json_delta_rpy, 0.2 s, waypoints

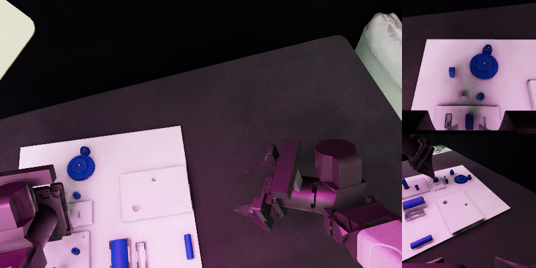R 335 -159 108, 56 72 -42, 79 -61 0, 73. L 420 207 54, 67 -10 -73, -15 -99 -1, 30. Camera 158 -2 769, 44 -15 -89, -32 -95 1

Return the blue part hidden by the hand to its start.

{"right": {"position": {"x": 0.0, "y": -0.1, "z": 0.0}, "rotation": {"roll": 0.0, "pitch": 0.0, "yaw": -0.1}, "grip": 1.00}, "left": {"position": {"x": -1.8, "y": 0.1, "z": 1.9}, "rotation": {"roll": -0.4, "pitch": 0.7, "yaw": -0.4}, "grip": 0.39}}
